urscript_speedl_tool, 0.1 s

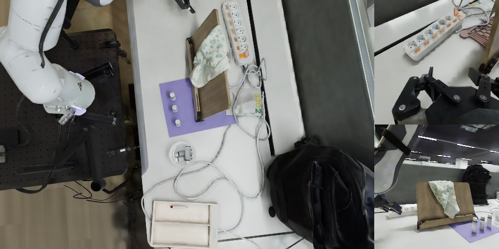R 52 993 661, 61 67 -42, -57 0 -82, 80. Camera 1084, 0 99 12, 100 0 0

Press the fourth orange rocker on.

halt
